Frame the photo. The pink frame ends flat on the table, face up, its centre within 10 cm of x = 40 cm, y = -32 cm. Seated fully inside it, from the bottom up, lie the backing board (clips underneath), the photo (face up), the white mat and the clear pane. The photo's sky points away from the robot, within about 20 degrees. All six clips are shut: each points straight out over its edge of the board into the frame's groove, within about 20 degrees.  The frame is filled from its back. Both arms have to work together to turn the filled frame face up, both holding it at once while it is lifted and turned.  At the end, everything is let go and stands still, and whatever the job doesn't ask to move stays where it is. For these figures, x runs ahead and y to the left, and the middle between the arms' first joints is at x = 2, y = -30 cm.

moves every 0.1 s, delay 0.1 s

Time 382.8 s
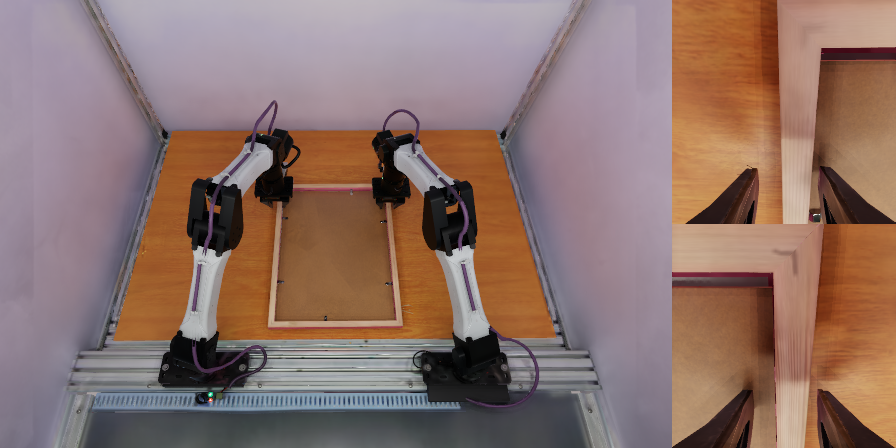C560 R539739404500600498600500500033 L459738403500600499600500501033

R503500498 L502503499
R503500498 L502501500
R502500498 L502499500
R502500498 L502499500
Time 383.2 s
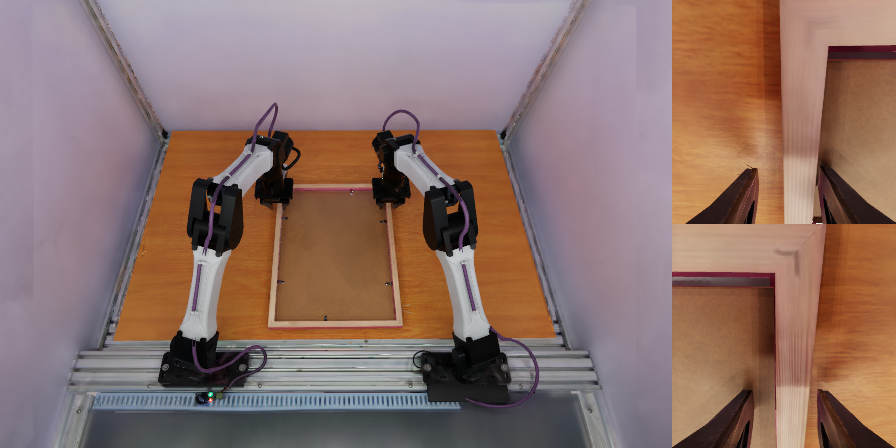C560 R539739404500600498600500501033 L459740403499600499600501501033

R502500498 L502499499
R502500498
R502500498
R502500499
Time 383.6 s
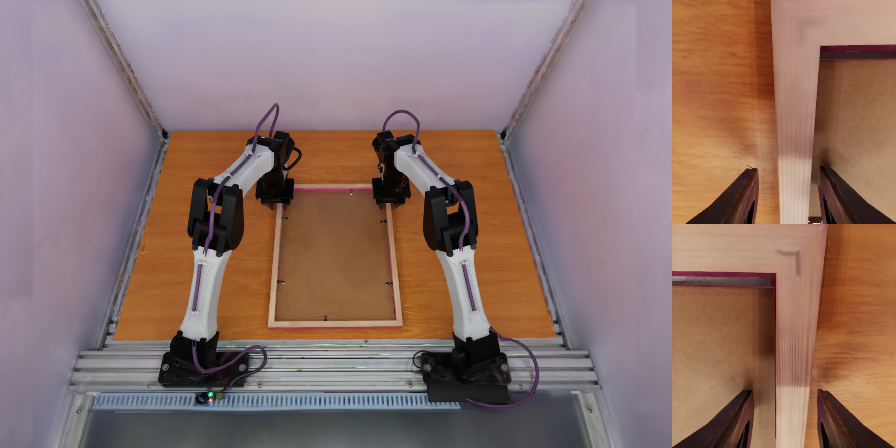C560 R539739404500600499600500501033 L459740403499600500600501501033

hold
hold
hold
R502500499500501499468 L501499500500500500467
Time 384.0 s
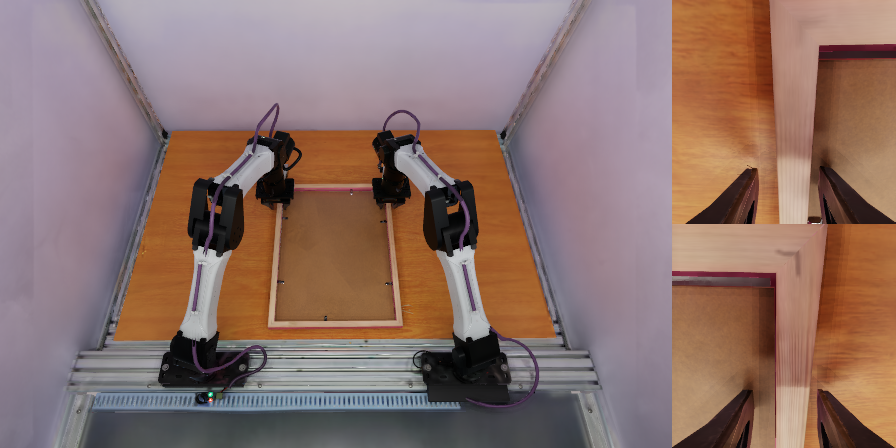C560 R539739404499600499600501501033 L459740403499600500600501501033

R503500500500501499468 L502500500500500500467
R503500500500501499483 L501500500500500500483
R502500499500500499486 L501499500500500500485
R502500499500500499486 L501499500500500500486
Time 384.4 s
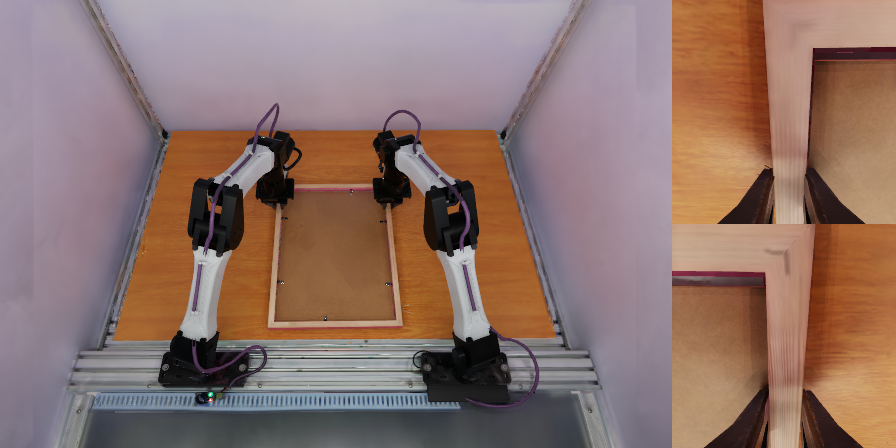C560 R540739404500600499600500501015 L459740403499600499600501501015

R502500499500500499486 L501499500500500500486
hold
hold
hold
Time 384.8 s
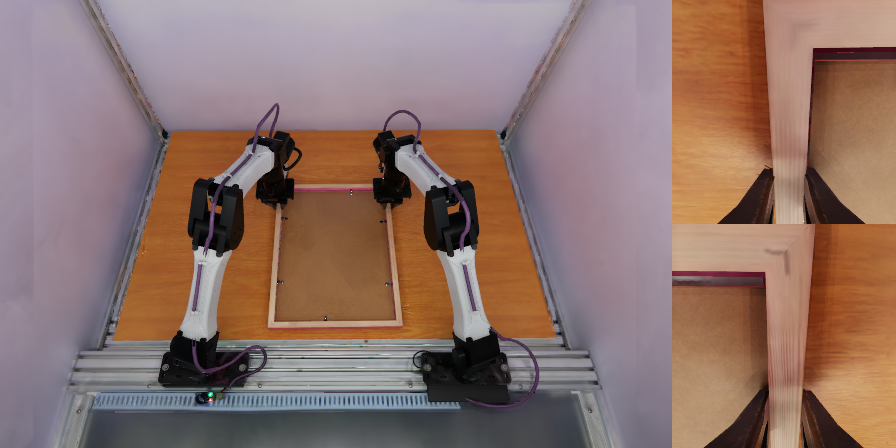C560 R540739404500600499600500501015 L459740403499600499600501501015

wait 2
R501496499 L500496500501500500490
R501493499501500500490 L500492499502500500490
R501482498504500500490 L500482498505500500490
R501472497507500500490 L500471497508500500490
R500455498512500500490 L499455497513500500490
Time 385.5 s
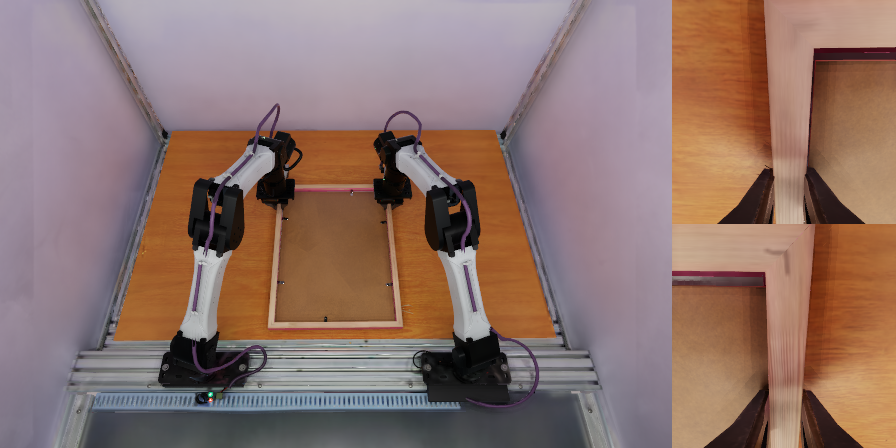C560 R540739403500600499600500501015 L460740402499600499600501501015

R498438502518500500490 L498438501518500500490
R497423507523500500490 L496422505523500500490
R494415510525500501490 L494413508526500501490
R494417511525500501490 L492414508526500501490
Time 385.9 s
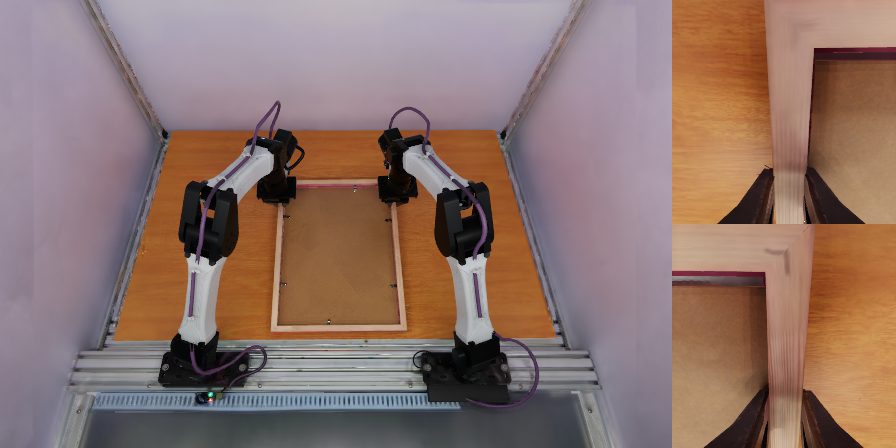C560 R542728401501600510600499501015 L462729400500599511600499501015

R493423509524500501490 L491420507524500502490
R493429507523500501490 L492426506523500502490
R493430507523500501490 L493427506523500501490
R494429509524500501490 L492427506524500501490
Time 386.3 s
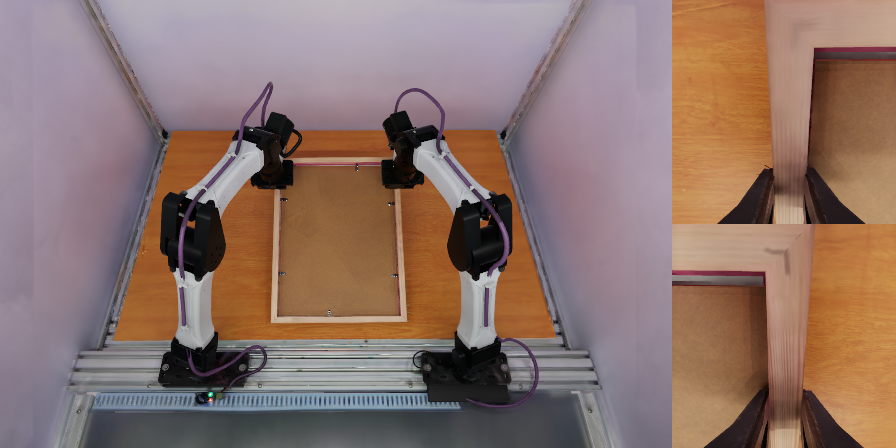C560 R542709402501596528600499500015 L462710402500596529600499501015

R493428511525500501490 L491425508526500502490
R493429513526500501490 L491426510527500502490
R493430514527500501490 L492428511527500501490
R494431517527500501490 L493429515528500501490
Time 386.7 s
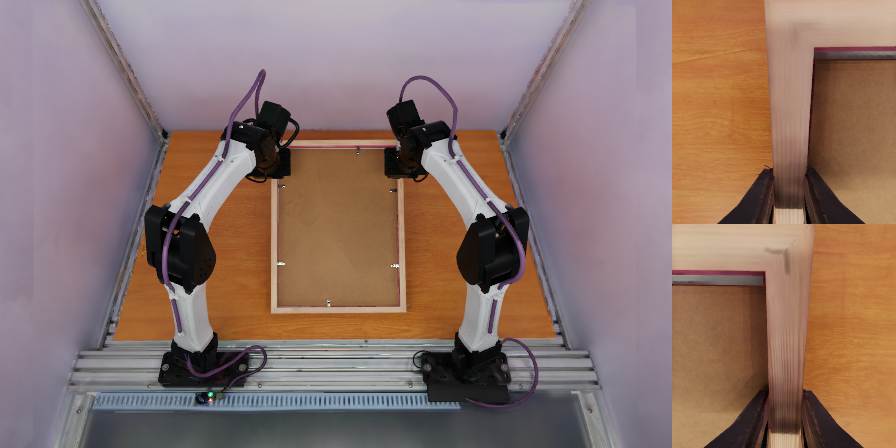C560 R542694403500590544600499500015 L462695403500589545600499501015

R494431519528500501490 L493430517529500501490
R494431523529500501490 L493429520530500501490
R493430526530500501490 L493428523531500501490
R493429528531500501490 L493426525532500502490
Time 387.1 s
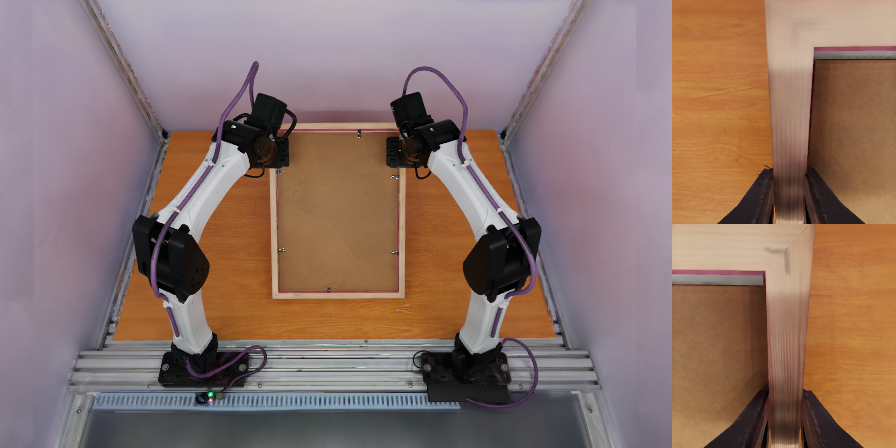C560 R542682406501581558600499500015 L462683406500581559600499501015

R494427530532500501490 L494425527533500502490
R494427531533500501490 L494425528534500501490
R494426531535500501490 L494424528535500501490
R493427532535499501490 L494426528535500501490
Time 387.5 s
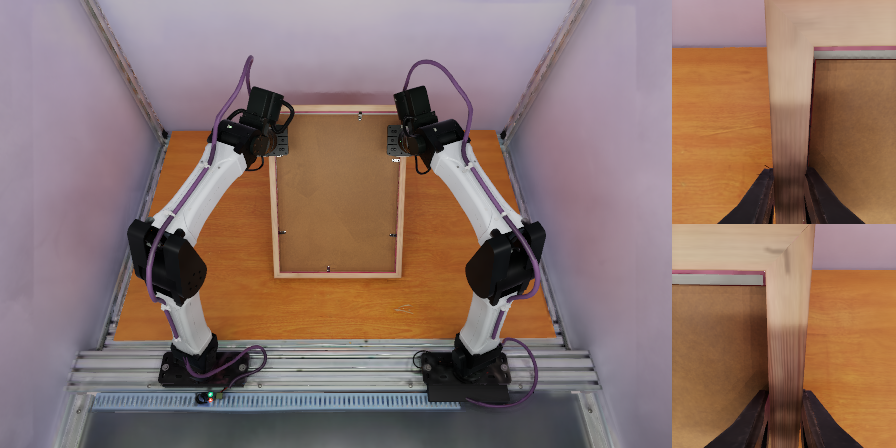C560 R542674412501571570600499499015 L462675412500570572600499501015

R493429532536499501490 L494428529535500501490
R492429534536498501490 L494430530536500501490
R492429535537498501490 L493430531537500501490
R492433529533498500490 L493434525532500500490
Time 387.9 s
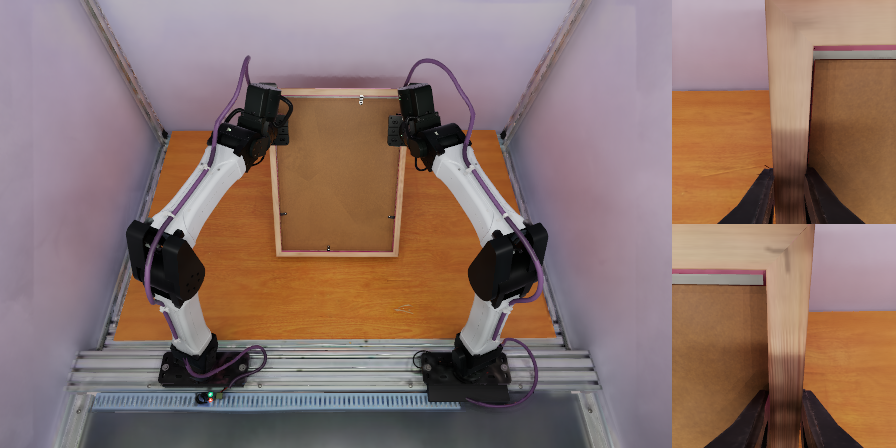C560 R543668418501558581600499499015 L462668419500557582600500500015

R491432531534498500490 L493433526533500501490
R491432531535498500490 L493434527533500501490
R491439526531498500490 L494441522529500500490
R490447525530498500490 L494449521529500500490
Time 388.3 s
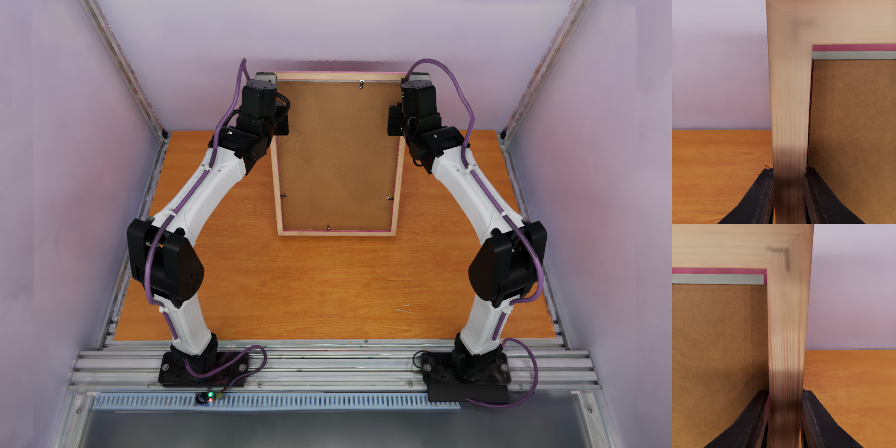C560 R543662425501544590600500499015 L462662425500542591600500500015

R490454525529498500490 L495457521528500500490
R491458522526498499490 L495462518525500500490
R491464519524498500490 L495466515523500501490
R491469516521498500490 L495471513520500501490
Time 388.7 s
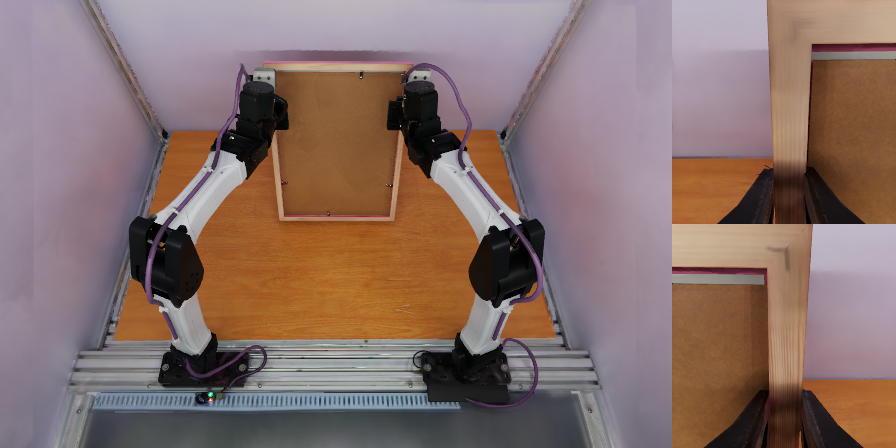C560 R543658429501532595600500499015 L462659429500530595600499500015

R491474515519498500490 L495476511518500501490
R491477513518499500490 L495479510517500501490
R491478512516499500490 L496480509516500501490
R491481511515499500490 L495483508514500501490
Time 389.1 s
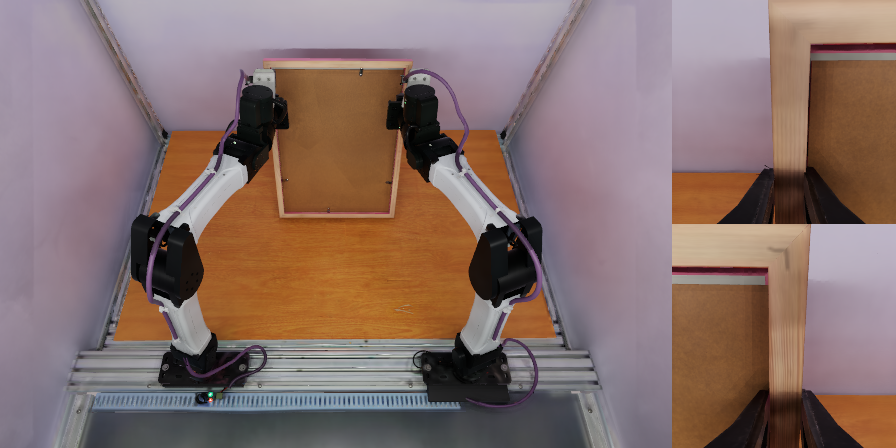C560 R542658431501525597600500499015 L462658431500523597600499500016

R491484510513499500490 L496485507513500501490
R491483509512499500490 L496485506511500501490
R491483509511499500490 L496485506510500501490
R491483508510499500490 L496485505509500501490
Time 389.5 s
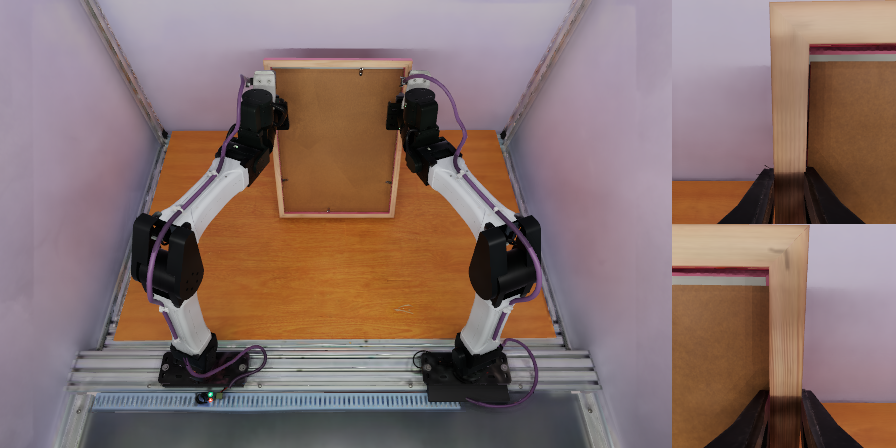C560 R542658431501522598600500499015 L462658431500520598600499500015

R491483508510499499490 L496485505509500501490
R491483508510499500490 L495485505509500501490
R491483508510499500490 L495485505509500501490
R492483507510499500490 L497485504509500501490
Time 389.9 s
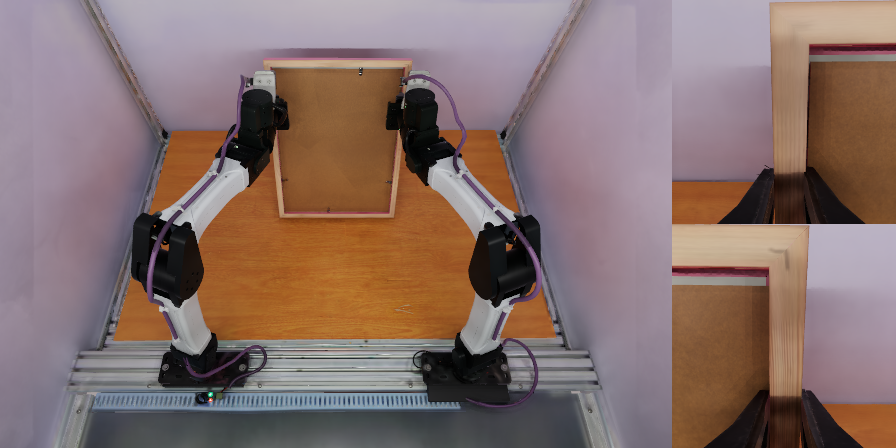C560 R542658432501521598600500500015 L462659432500519598600499500015

R494483506509499500490 L498484503508501501490
R496483504508499500490 L499485502507501501490
R497484502506500500490 L500485501505501501490
R499485500505500500490 L502486499504501501490
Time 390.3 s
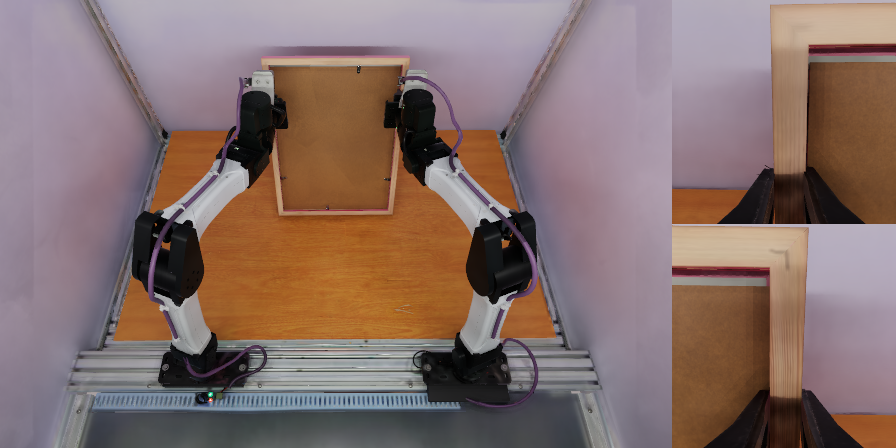C560 R541658434500517599600500500015 L460658433499515599600500501015

R500486498503500500490 L501488499503501500490
R501487498 L501490498
R501488498 L501491498
R501489498 L501492498
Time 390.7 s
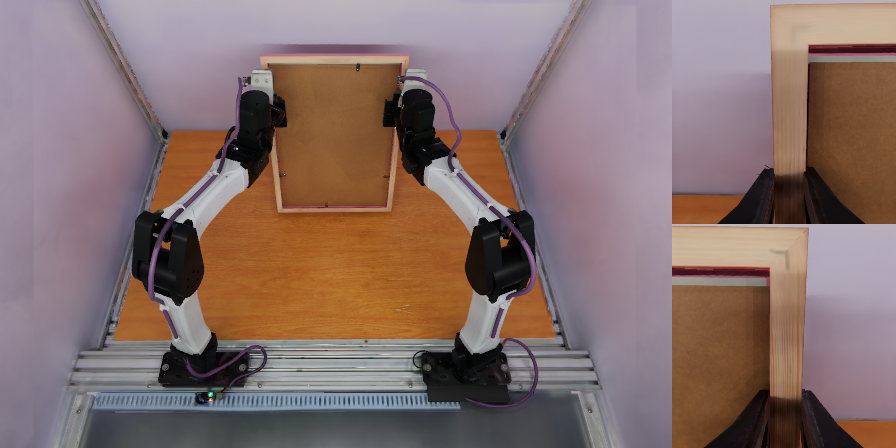C560 R541657434500515599600500500015 L460657433499513599600500501015

R501489498 L501492498
R501490498 L501492498
R500492498 L501494498
R500493497 L501495498
R500495498 L501495498
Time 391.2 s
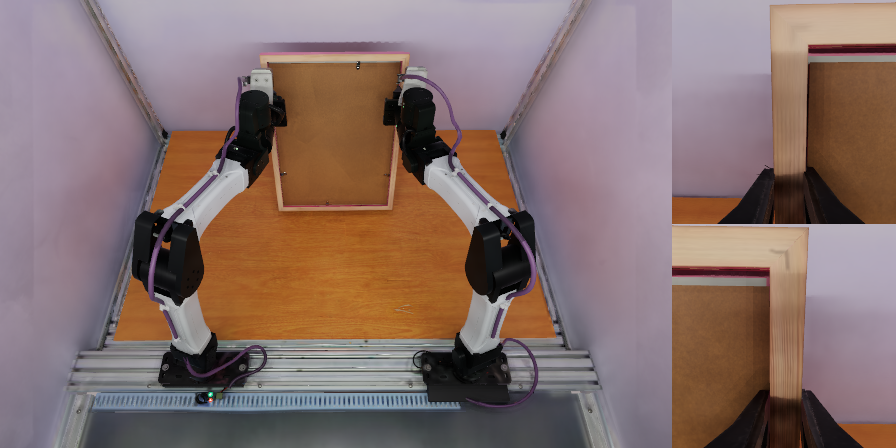C560 R541656434500514599600499500015 L460656433499512599600499501015

R500495498 L501495498
R500496498 L501495498
R500496498 L501496498
R500497498 L501497498
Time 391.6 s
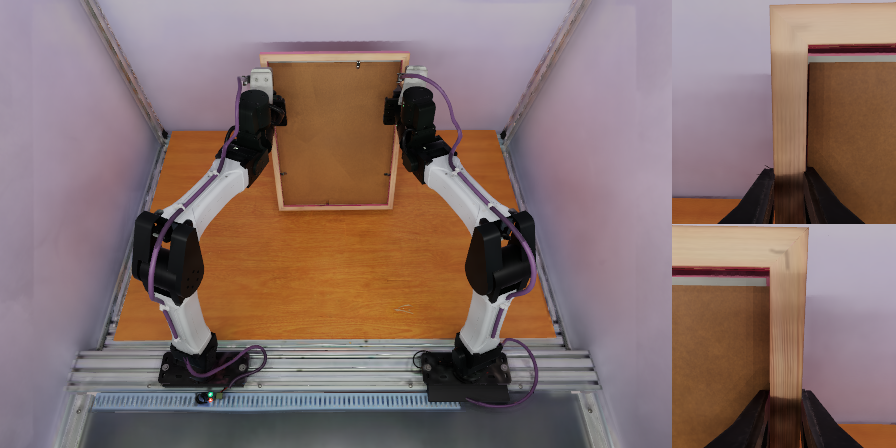C560 R541655434500514599600499500015 L460656433499512599600499501015

R500497498 L501497498
R500498498 L501497498
R500497498 L501497498
R500498499 L500498498
L500498498
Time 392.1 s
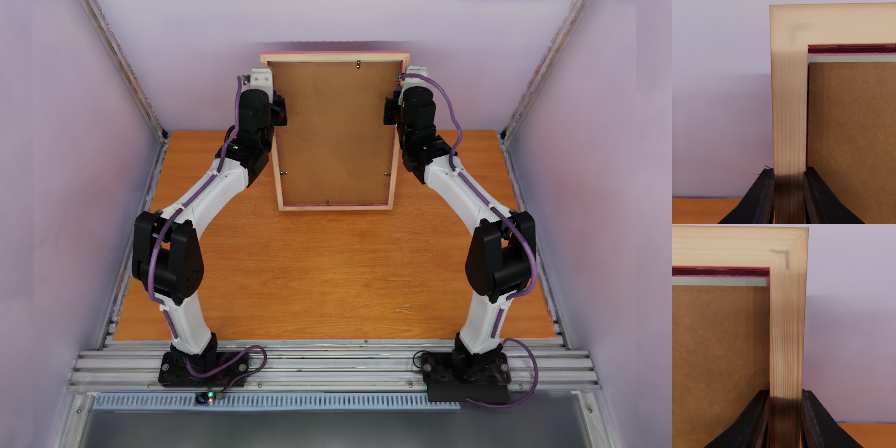C560 R541655434501514599600499500015 L460656433499512599600499501015

hold
hold
hold
hold
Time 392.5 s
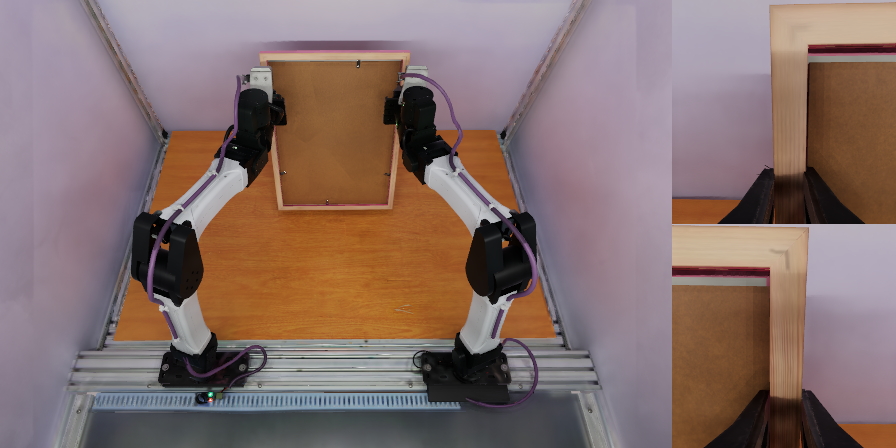C560 R541655434501514599600499500015 L460655433499512599600500501015

hold
R499497500 L501498500
R499494500 L501495500
R499487500 L501488500
R499480500 L501482500
R499475500503499499490 L501478500502500500490
R499475499504499499490 L501478499503500500490
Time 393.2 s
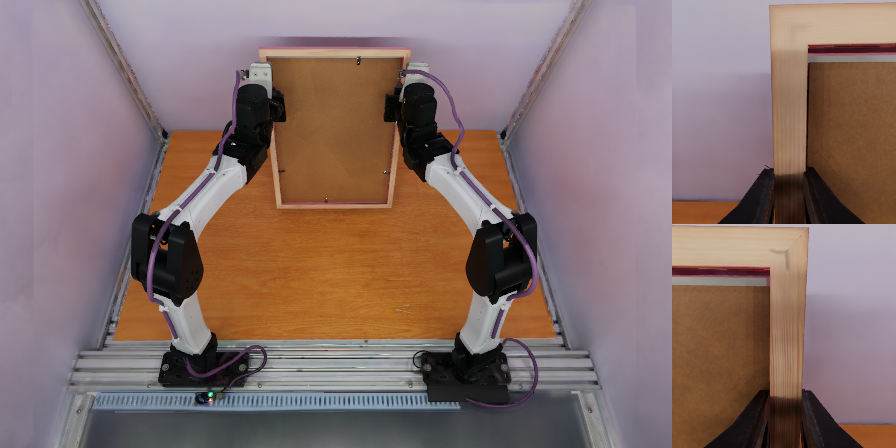C560 R541652434500514599600500500015 L460651433499511599600501501015

R499484497507499499490 L501488496506500499490
R499490494509499499490 L501495493509500499490
R499493491512500499490 L501498491512500499490
R500496490514500499490 L502501490513501499490
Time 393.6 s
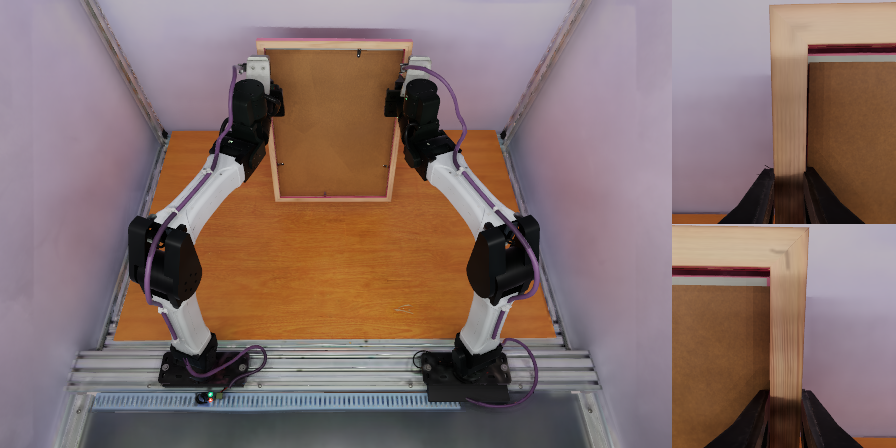C560 R540647432500509600600501500015 L460646432499506600600501501015

R500497490515500499490 L503501491515501499490
R500494490516500499490 L503499491516501499490
R500492489517500499490 L503498489516501499490
R500490488518500499490 L503495488517500499490
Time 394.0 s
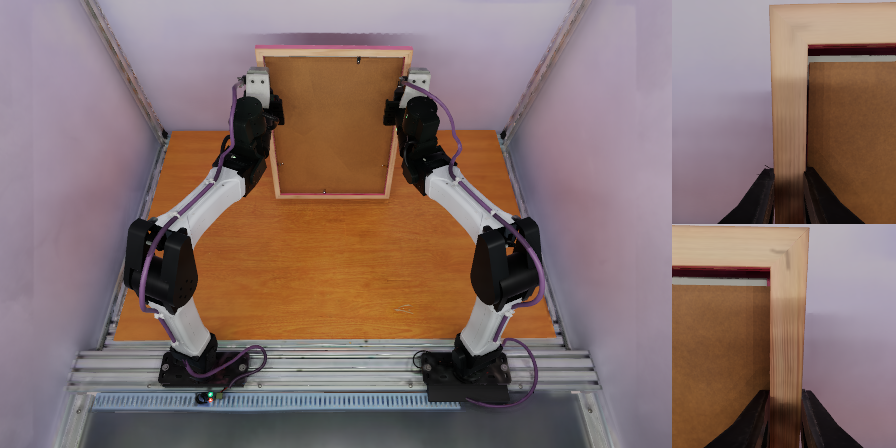C560 R540649429500498600600501500015 L459648429499496600600501501015

R501489486518500499490 L503494486518501499490
R501489486518500498490 L503495486517501498490
R501490489514500498490 L502496489514501498490
R501491490513500498490 L502496489513501498490
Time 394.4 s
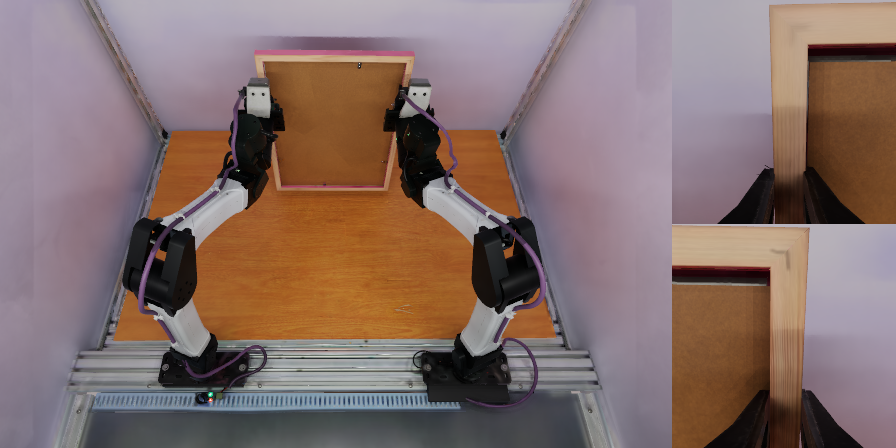C560 R540649426500485599600501500015 L460647426499483599600501501015

R500492489513500498490 L502497489512501498490
R500495490511500498490 L502501490511501498490
R500498490510500498490 L502503491510501498490
R500498491510500498490 L502504492509501498490
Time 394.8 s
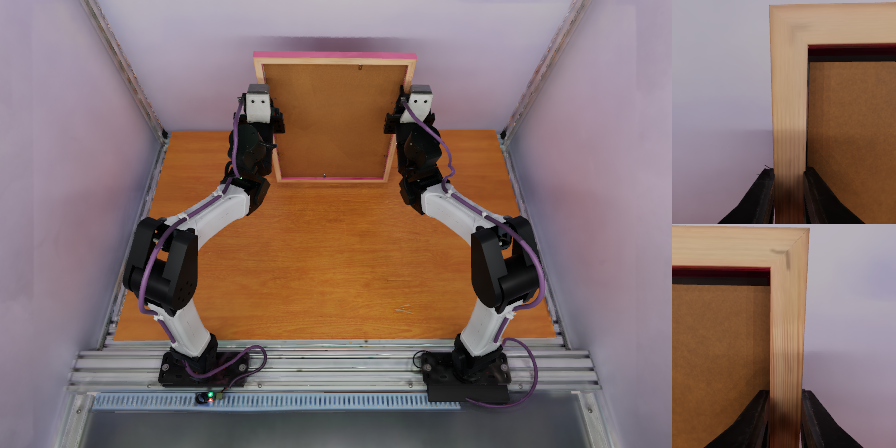C560 R541646424500475597600501500015 L460645423499474596600502501015

R499500492508500498490 L502506493508501498490
R499502494507500498490 L502509495506501498490
R498504497504500498490 L501511498504501498490
R498506499502500498490 L502513500502501498490
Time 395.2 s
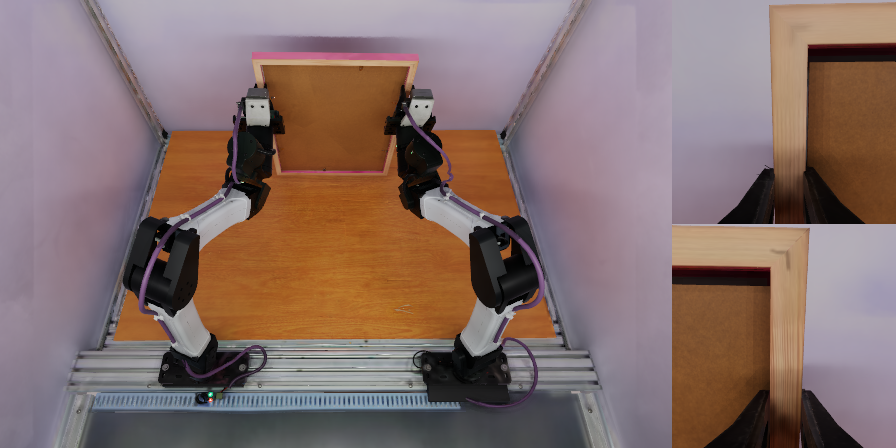C560 R541644421500468595600501500015 L460643421500466594600502501015

R498509501 L501515502
R498511502 L502517502
R498511502 L502518503
R498511503 L502518503
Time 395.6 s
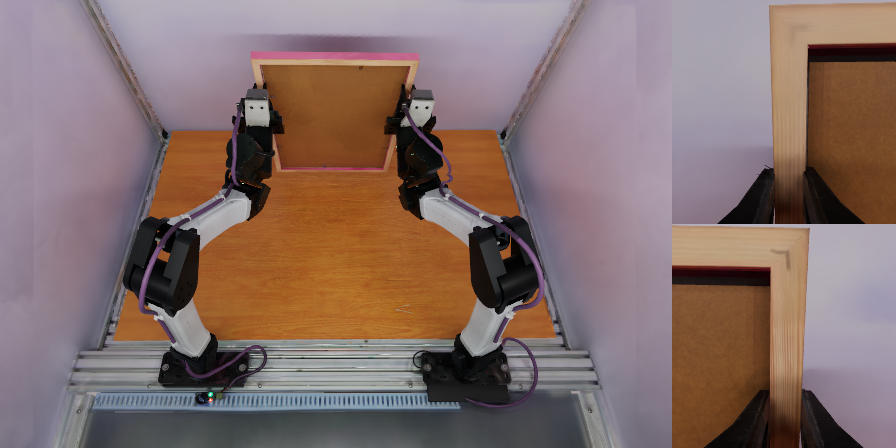C560 R541643421500466594600501500015 L460642420500464593600502501015

R498511504 L502516504
R499510504 L503514505
R499509504 L503511505
R499508504 L502508504
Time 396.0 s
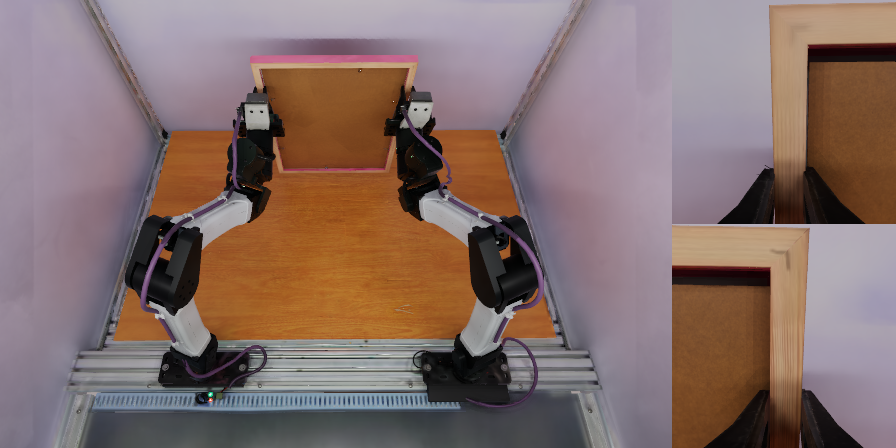C560 R541644420500466594600499500015 L460644420499464593600500501015

R499505503 L502505502
R498503502 L501502501
R498502501
R499502501
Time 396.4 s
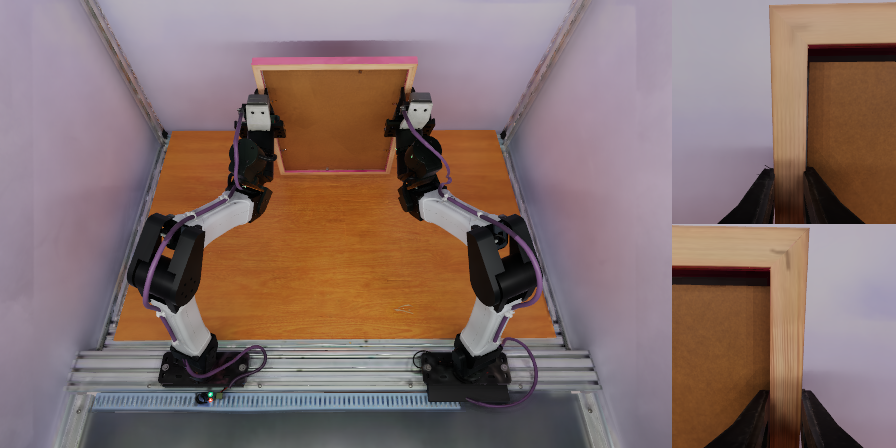C560 R541645421500466594600499500015 L460646421499464593600499501015

R499502501
R499502501
hold
hold
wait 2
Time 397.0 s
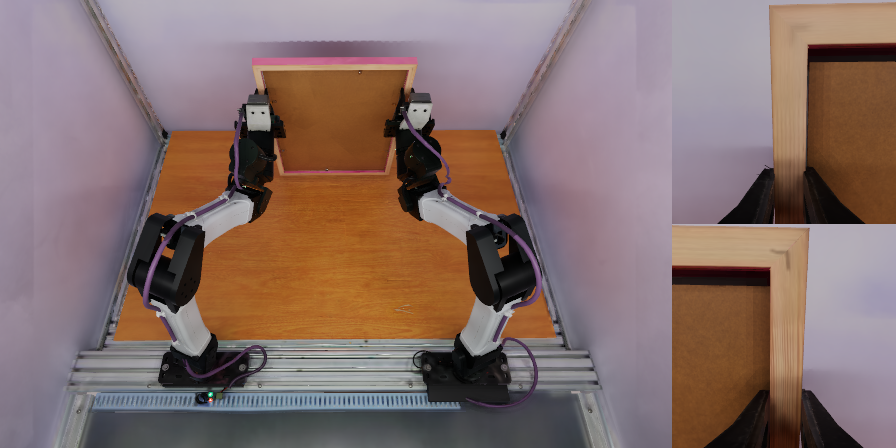C560 R541646421500467594600500500015 L460646421499465594600500501015

hold
R500500497 L501500498
R500501495501500500490 L501501495
R500503489 L501504489501501500490
R501505482503500500490 L501506482502501500490
R501504474505500500490 L500505474504501500490
R502498468508500500490 L501498468507501500490
